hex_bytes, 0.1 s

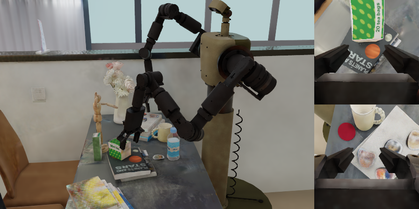R -18 667 1727, 13 93 -34, -93 0 -36, 59. L -131 666 1274, -20 97 16, 63 0 78, 76. Camera 791, 0 34 94, 100 0 0

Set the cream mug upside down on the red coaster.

8008008008008008005A5800800800800800800018
